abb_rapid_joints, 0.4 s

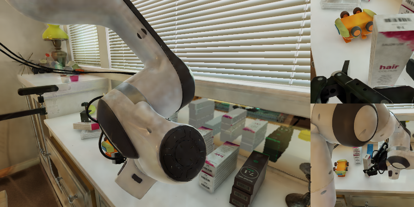R joints -6 18 -29 -133 69 104 31, 475 -73 92, 31 80 -51, 93 -37 -1, 87. Camera 215 -469 388, 63 72 -28, 75 -66 -2
MoveAbsJ [-5.6,17.7,-28.5,-132.9,69.3,104.0,31.2], vmax, fine, tool0;
g_MoveTo 87.1;

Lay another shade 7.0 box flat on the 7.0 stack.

MoveAbsJ [-5.9,20.0,-28.5,-130.2,70.4,101.7,30.7], vmax, fine, tool0;
g_MoveTo 87.7;
